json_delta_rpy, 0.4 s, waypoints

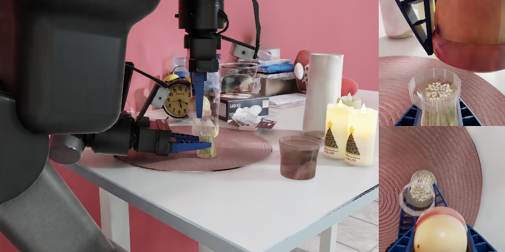R 260 4 111, -1 0 -100, -61 -79 0, 47. L 287 15 32, 83 -54 -11, -54 -84 0, 31. Camera -286 -585 270, 65 73 -24, 75 -67 0

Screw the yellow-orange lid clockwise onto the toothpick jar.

{"right": {"position": {"x": 8.1, "y": 23.3, "z": -6.7}, "rotation": {"roll": -0.2, "pitch": -0.8, "yaw": 12.5}, "grip": 0.32}, "left": {"position": {"x": 0.0, "y": -0.1, "z": 0.1}, "rotation": {"roll": -0.1, "pitch": 0.0, "yaw": 0.0}, "grip": 0.18}}
